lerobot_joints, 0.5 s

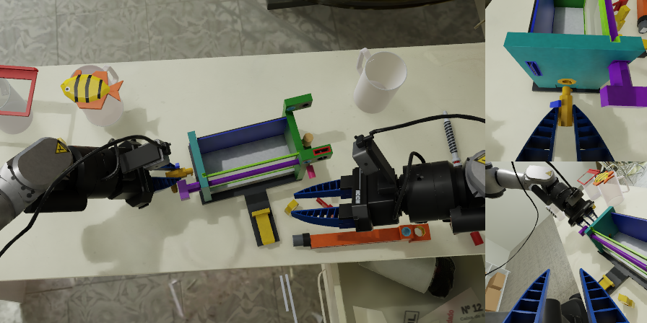R joints -38 -60 50 -85 34 -59 24, 334 -60 201, -4 95 -30, 79 -15 -60, 41. L joints -56 61 -84 -70 -31 -35 7, 422 172 51, 19 -67 -72, -95 -31 4, 18. Camera 138 31 1125, 28 1 -96, 2 -100 0
{"right_j1.pos": -38.4, "right_j2.pos": -60.0, "right_j3.pos": 50.3, "right_j4.pos": -84.9, "right_j5.pos": 34.1, "right_j6.pos": -58.6, "right_j7.pos": 24.1, "right_grip.pos": 40, "left_j1.pos": -55.8, "left_j2.pos": 61.2, "left_j3.pos": -84.0, "left_j4.pos": -70.2, "left_j5.pos": -30.6, "left_j6.pos": -34.9, "left_j7.pos": 6.7, "left_grip.pos": 18}

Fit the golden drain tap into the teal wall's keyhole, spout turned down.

{"right_j1.pos": -38.4, "right_j2.pos": -60.0, "right_j3.pos": 50.3, "right_j4.pos": -84.9, "right_j5.pos": 34.1, "right_j6.pos": -58.6, "right_j7.pos": 24.1, "right_grip.pos": 41, "left_j1.pos": -56.9, "left_j2.pos": 60.1, "left_j3.pos": -84.8, "left_j4.pos": -69.6, "left_j5.pos": -31.1, "left_j6.pos": -35.1, "left_j7.pos": 5.5, "left_grip.pos": 5}
